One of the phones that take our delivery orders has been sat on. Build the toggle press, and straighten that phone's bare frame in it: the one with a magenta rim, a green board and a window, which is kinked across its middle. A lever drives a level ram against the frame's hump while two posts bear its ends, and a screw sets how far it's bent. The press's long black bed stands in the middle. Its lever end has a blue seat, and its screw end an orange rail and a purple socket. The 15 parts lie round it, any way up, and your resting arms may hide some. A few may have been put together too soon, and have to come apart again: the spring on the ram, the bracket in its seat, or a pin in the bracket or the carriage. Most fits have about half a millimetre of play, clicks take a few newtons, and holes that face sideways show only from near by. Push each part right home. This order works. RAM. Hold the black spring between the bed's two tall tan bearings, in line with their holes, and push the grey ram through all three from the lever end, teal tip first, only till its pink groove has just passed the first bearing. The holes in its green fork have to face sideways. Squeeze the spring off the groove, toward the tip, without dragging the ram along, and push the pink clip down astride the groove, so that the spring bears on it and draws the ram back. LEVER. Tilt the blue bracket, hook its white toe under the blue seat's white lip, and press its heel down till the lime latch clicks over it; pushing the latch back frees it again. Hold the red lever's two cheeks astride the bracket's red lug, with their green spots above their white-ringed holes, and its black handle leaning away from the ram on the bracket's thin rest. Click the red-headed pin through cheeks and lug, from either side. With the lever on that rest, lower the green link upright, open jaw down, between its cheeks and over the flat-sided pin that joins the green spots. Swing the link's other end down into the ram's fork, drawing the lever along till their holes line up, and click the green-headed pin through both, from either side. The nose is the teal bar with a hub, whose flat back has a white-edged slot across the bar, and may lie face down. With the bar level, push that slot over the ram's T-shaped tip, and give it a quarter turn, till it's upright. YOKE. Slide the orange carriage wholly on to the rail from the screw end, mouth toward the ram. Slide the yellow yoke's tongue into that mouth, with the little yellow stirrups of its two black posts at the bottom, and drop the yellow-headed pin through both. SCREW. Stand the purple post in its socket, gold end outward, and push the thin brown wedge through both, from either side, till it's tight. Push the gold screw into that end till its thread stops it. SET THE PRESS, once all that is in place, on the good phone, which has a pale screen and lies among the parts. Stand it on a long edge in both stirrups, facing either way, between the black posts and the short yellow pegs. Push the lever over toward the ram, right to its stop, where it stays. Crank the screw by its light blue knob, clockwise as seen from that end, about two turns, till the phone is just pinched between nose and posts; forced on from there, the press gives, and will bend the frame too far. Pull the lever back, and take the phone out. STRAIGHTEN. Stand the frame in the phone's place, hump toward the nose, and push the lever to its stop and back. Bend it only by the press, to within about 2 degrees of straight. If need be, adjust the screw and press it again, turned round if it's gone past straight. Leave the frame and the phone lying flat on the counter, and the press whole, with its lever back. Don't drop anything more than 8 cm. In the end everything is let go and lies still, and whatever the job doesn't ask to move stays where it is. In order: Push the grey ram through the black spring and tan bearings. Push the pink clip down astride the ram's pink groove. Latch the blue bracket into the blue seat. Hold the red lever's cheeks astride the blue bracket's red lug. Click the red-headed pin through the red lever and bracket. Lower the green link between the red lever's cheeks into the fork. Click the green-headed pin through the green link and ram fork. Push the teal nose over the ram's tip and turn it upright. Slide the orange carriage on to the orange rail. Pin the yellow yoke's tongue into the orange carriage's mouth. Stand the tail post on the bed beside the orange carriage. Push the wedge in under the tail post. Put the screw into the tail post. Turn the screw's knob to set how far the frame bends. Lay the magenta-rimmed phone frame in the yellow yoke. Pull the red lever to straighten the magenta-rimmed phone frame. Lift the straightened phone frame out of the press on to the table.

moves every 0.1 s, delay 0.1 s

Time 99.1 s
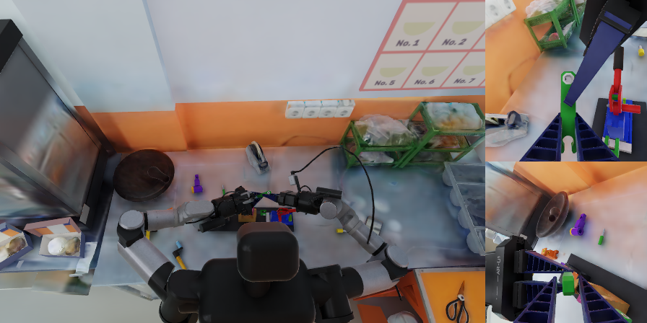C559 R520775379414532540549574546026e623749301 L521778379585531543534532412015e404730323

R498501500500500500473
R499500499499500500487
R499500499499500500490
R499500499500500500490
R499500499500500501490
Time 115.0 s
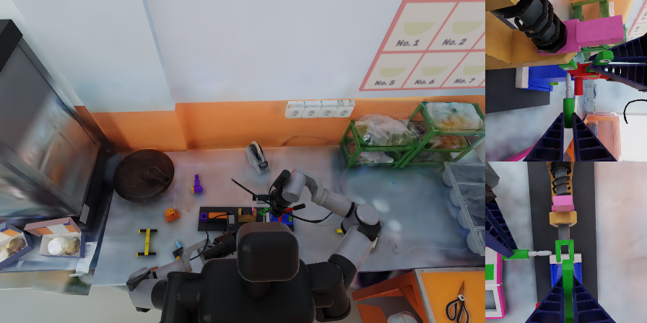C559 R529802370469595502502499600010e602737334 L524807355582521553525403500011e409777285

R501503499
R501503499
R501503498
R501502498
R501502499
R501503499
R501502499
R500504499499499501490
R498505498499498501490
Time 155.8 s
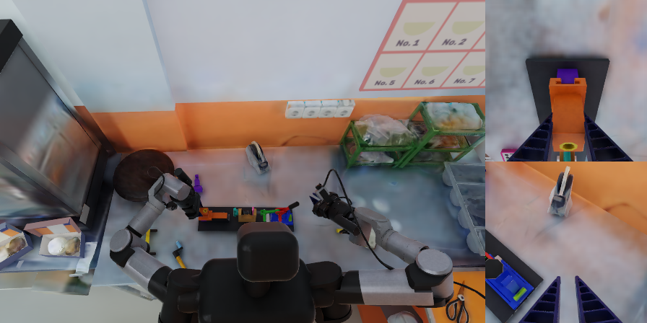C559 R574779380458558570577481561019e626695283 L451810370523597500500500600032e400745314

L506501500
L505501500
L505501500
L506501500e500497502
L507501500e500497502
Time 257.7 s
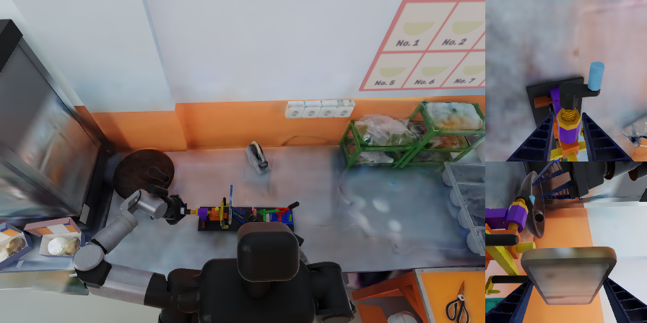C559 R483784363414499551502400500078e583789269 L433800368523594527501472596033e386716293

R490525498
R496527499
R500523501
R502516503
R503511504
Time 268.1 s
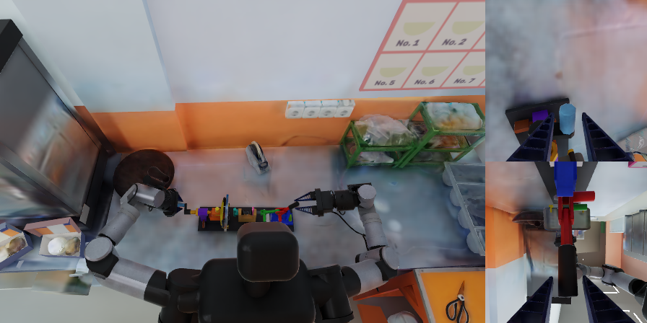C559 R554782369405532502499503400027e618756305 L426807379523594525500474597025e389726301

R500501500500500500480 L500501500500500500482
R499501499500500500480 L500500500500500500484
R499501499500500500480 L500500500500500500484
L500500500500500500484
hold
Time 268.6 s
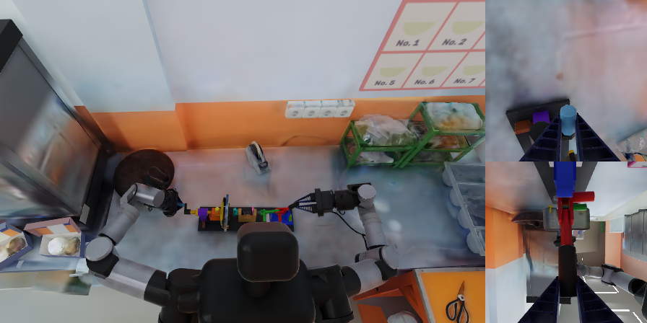C559 R554782369405532502499503400020e618755305 L426807379523594525500475597016e389726301

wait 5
R494497500500500493490
R488494500500500486490
R485494499501499483490
R485495498502499483490
R484497498502499483490
R484498499501499484490
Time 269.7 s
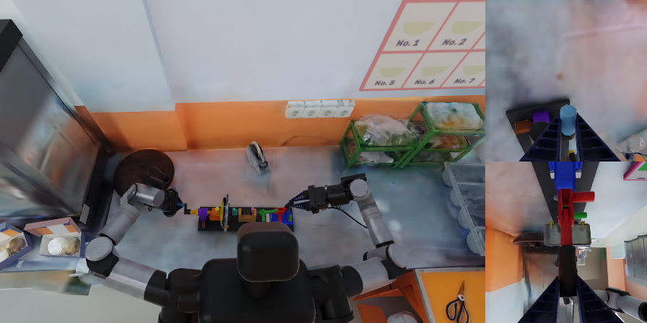C559 R549780369415552502499502400020e622748305 L426807379523594525500475597016e389726301

R484499499501499484490
R484500498501499483490
R484501498501499483490
R484502498501499483490
R485503498501499483490
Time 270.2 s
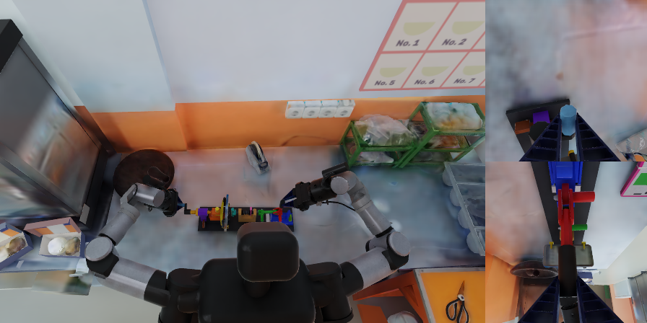C559 R539779369436577502499502400020e620738314 L426807379523594525500475597016e389726301

R485504498501498483490
R485505498501498483490
R486506499501499483490
R487507499500499483490
R487508499500499484490
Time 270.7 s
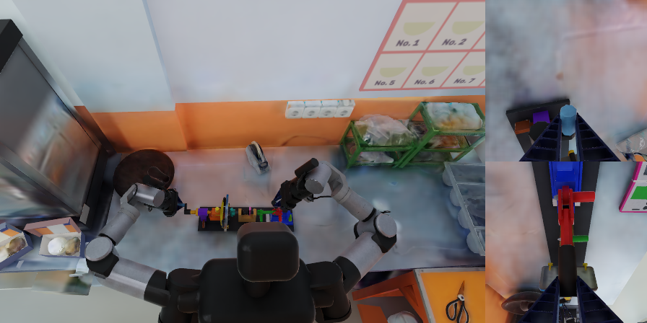C559 R531781369462592502500502400020e611733328 L426807379523594525500475597016e389726301

R493506499500500490490
R496505499500500492490
R496506500500500491490
R497504499500499493490
R498504500500500494490
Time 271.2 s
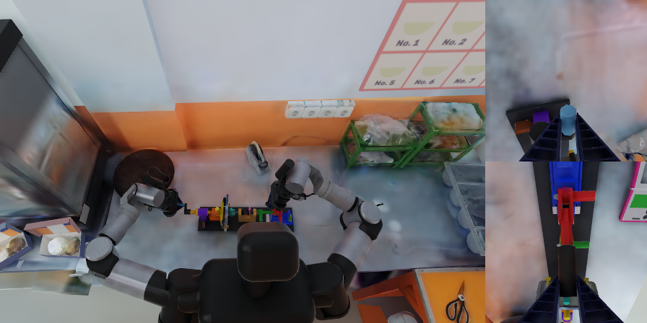C559 R526783369479598502501502400020e600730337 L426807379523594525500475597016e389726301

R498505500500501493490e488488508
R498505500500500493490e489486507
R499505500499500493490
R498505500499500493490
R498505500500501493490
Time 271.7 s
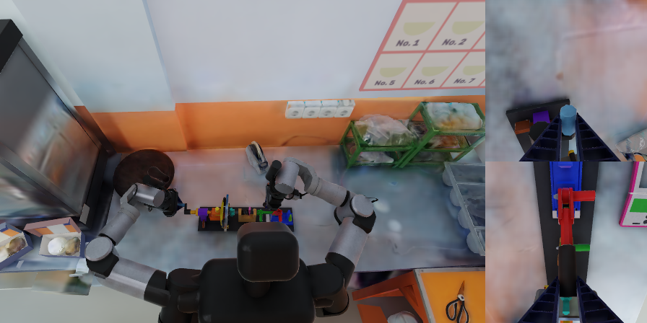C559 R524785369489599502502502400020e594726341 L426807379523594525500475597016e389726301

R501503500500501496514e493491503
R502502500500500498510e499492500
R503501500500500499508
hold
hold
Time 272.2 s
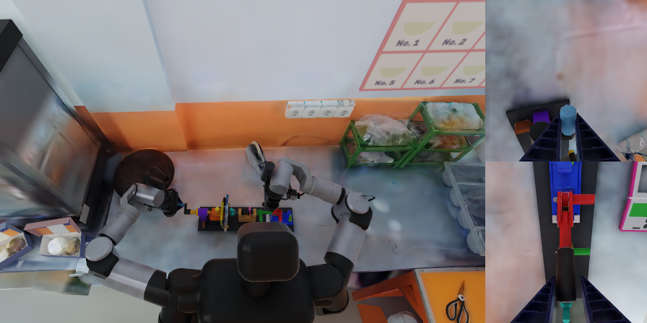C559 R524786369494600502501502400030e591724342 L426807379523594525500475597016e389726301

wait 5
L501497498
L502493497
L502492496
L502493495
L502493493
L502494493
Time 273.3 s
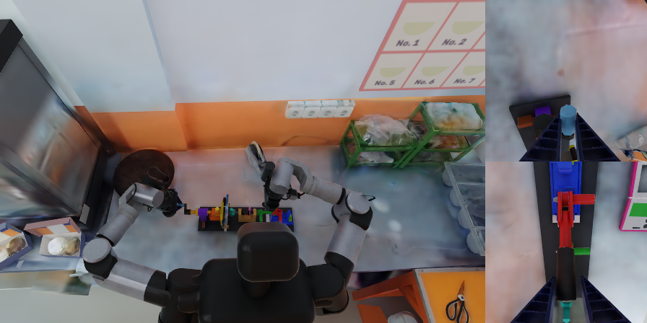C559 R524786369494600502501502400030e591724342 L426804377522594525500474597016e388724299

L502495492
L502496491
L502497491
L503498491
L503499490
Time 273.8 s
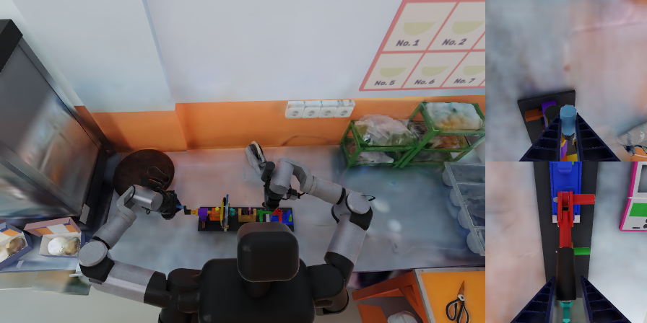C559 R524786369494600502501502400030e591724342 L426802374522594525500474597016e387720296

L503500490
L502502490
L502503489
L503504489
L503506489
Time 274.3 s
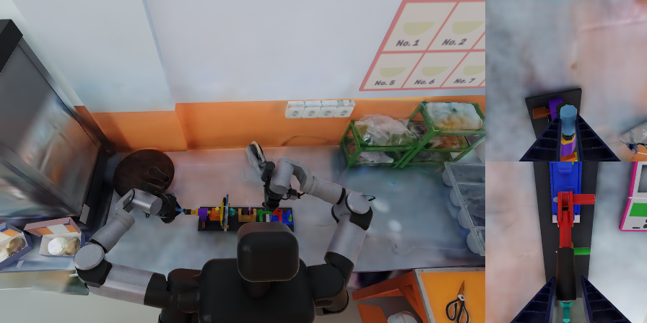C559 R524786369494600502501502400030e591724342 L427801369522594526500474596016e386717293

L503507489
L503508489
L503510489
L503511490
L503512489
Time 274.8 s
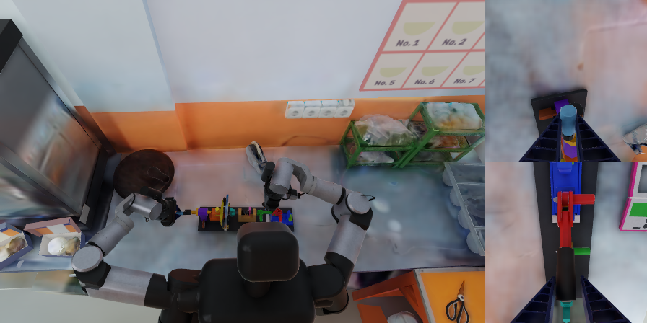C559 R524786369494600502501502400030e591724342 L427803367522594527500473596016e386715290

L504515488
L500500500500500500490
L500500500
L500497504
hold
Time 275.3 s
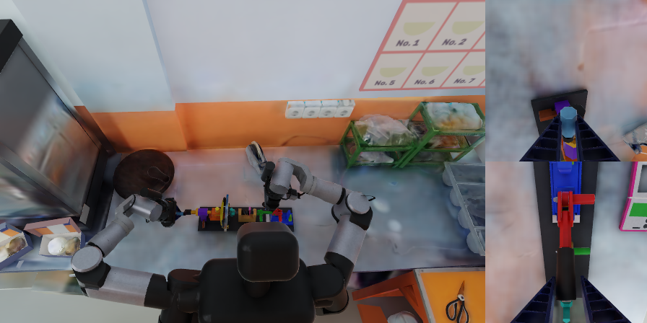C559 R524786369494600502501502400030e591724342 L427804366522594527500472596015e386715290

hold
L500499500
L501498499498500500490
L501499498
L501501498
L501502497
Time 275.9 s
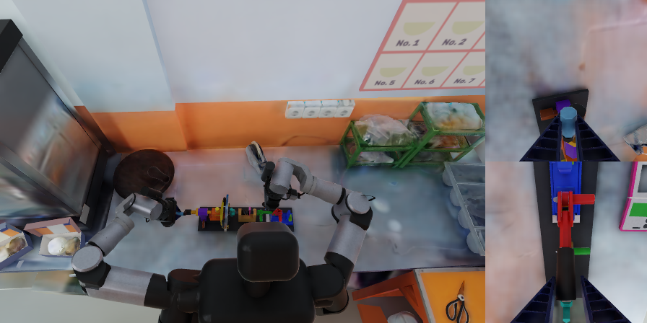C559 R524786369494600502501502400030e591724342 L427803366522594526500473596015e386715290

L501504496
L501505495
L501505495
L501505495
L501505495
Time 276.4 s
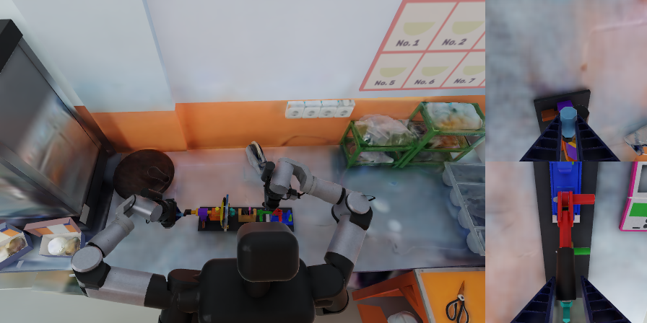C559 R524786369494600502501502400030e591724342 L427804365522594526500473596015e386715290

L501505496
L501505496
L501504497
L501502498
L501501499
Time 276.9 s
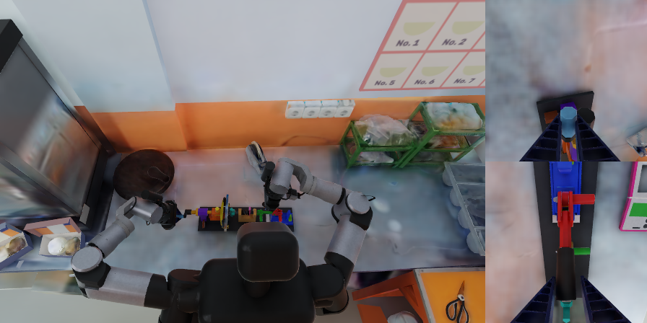C559 R524786369494600502501502400030e591724342 L427806364522594526500473596015e386715290

L501501499
L501501498
L501501498
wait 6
L500503499
L501505499
L501506499
L500505499
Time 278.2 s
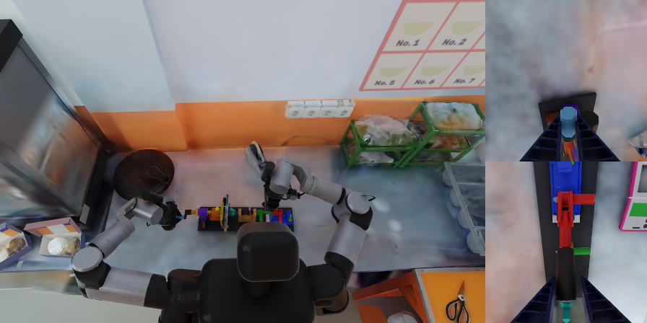C559 R524786369494600502501502400030e591724342 L427807363522594526500474596015e386716290

L500505500
L500506501
L500506501
L500505501
L500505502
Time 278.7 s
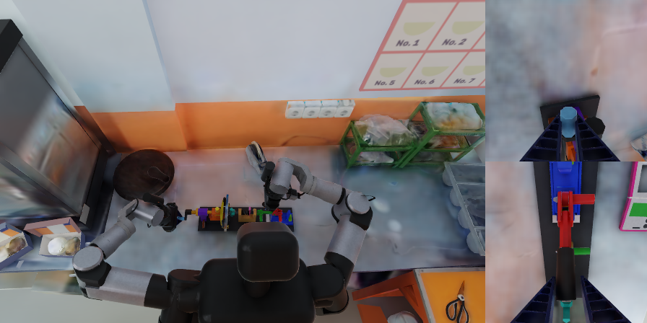C559 R524786369494600502501502400030e591724342 L427810363522594526500474596015e385717290

L500506502
L500504502
L500503502
L500504503
L500505504
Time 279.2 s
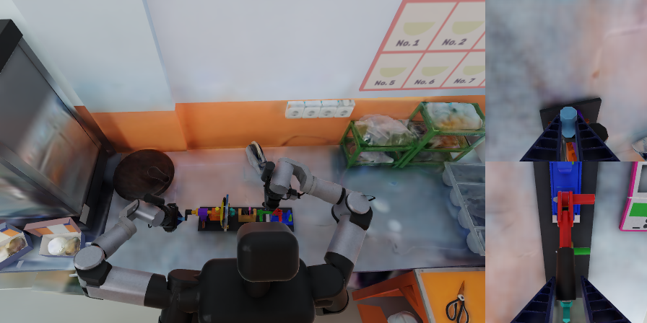C559 R524786369494600502501502400030e591724342 L427812363522594526500474596015e385718290

L500505504
L500505504
L500504505
L500504505
L500503506
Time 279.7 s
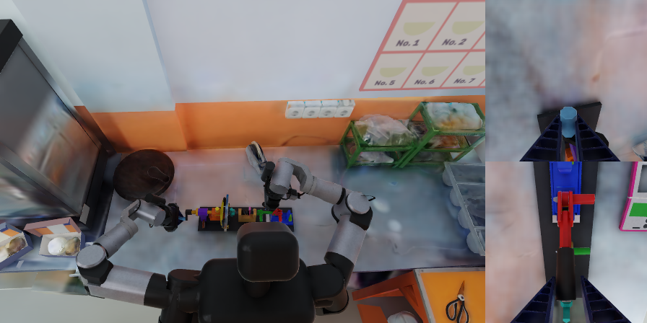C559 R524786369494600502501502400030e591724342 L427815365522594526500474596015e386721292

L500503506
L500503506
L500501504
L500501505
L500501506
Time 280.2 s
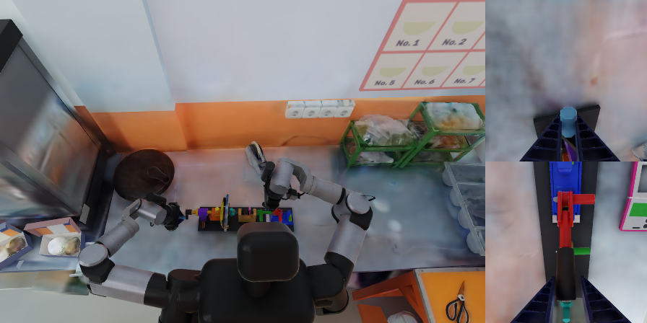C559 R524786369494600502501502400030e591724342 L428816366522594526500474596015e386723293

L500501507
L500501508
L500501508
L500500508
L500499508
